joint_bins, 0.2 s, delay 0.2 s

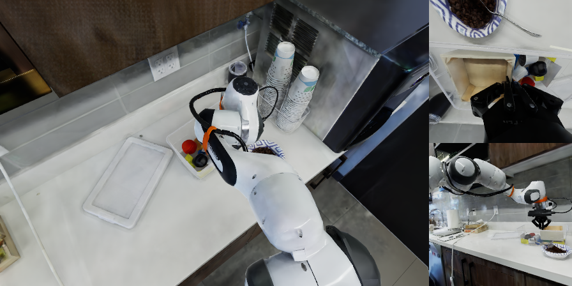R joints -16 51 -11 -64 19 126 -38, 771 -288 92, 24 4 -97, -11 99 1, 5. Camera 360 50 911, 41 -32 -85, -60 -80 0

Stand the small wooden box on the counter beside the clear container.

130 119 129 124 125 124 131 0
